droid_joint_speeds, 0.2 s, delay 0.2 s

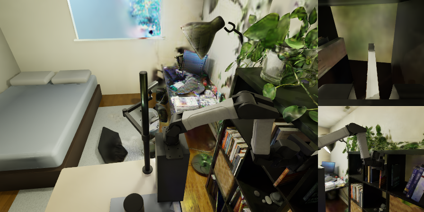R joints -18 151 73 66 -29 -4, 567 -103 184, 96 19 -19, 18 -98 -4, 14. Camera -106 -556 838, 7 83 -56, 100 -9 0

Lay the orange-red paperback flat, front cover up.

[-0.03, -0.38, -0.19, -0.82, 0.08, -0.33, 0.86]
